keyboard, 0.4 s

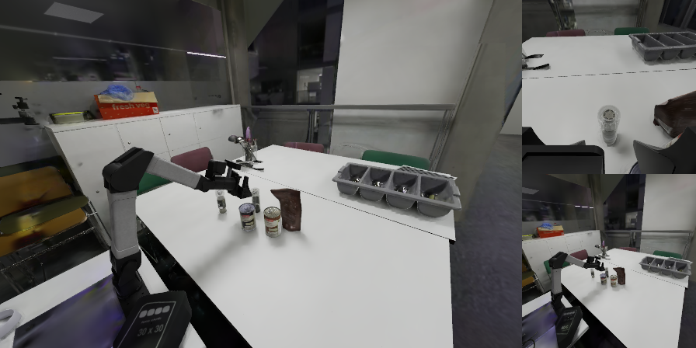R -106 444 765, 67 40 62, 68 0 -73, 74. Camera 586, -3 41 91, 100 6 0

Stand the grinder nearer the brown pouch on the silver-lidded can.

> d5 f4 w4 x1
